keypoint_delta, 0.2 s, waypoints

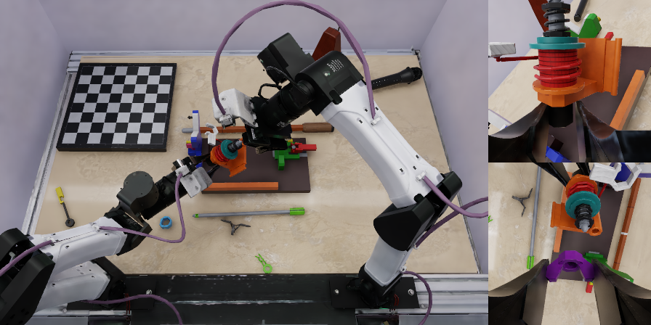R 18 671 417, -60 80 1, -19 -16 97, 44. L -80 785 430, 79 -1 61, 55 46 -70, 25. Camera 957, -1 88 48, 100 1 0

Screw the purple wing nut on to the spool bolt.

R488514517489492507492496485 L501500501494496507507506490
